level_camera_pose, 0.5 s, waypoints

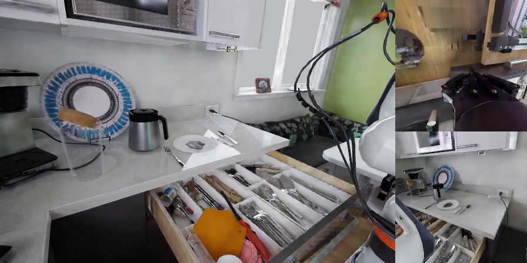R 709 434 596, -22 97 -4, -85 -21 -47, 0. Camera 382, 1 32 95, 100 -4 0
R677608399478597496415479453000

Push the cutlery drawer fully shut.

R679611400479598500414481452000
